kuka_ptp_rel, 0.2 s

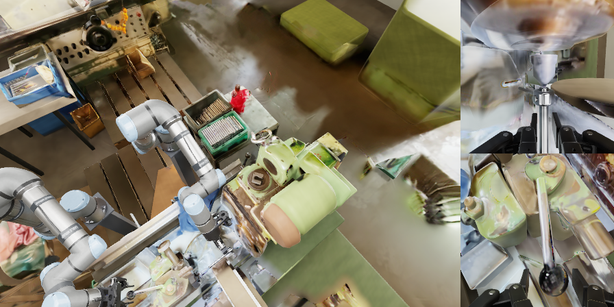R joints -91 -92 -103 -58 110 -48, 563 -353 434, 28 33 -90, 76 -64 0, 55. L joints -101 -113 -91 -28 90 -90, 729 25 402, 60 -12 -79, 77 -16 61, 21. Camera 836 -38 1599, -31 33 -89, 75 66 -1

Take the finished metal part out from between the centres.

R: PTP_REL {A1 0.13, A2 0.20, A3 -0.33, A4 0.17, A5 -0.04, A6 0.13}
R: GRIP(55.6)
L: PTP_REL {A1 0.16, A2 -0.85, A3 0.28, A4 0.55, A5 -0.10, A6 0.13}
L: GRIP(20.7)
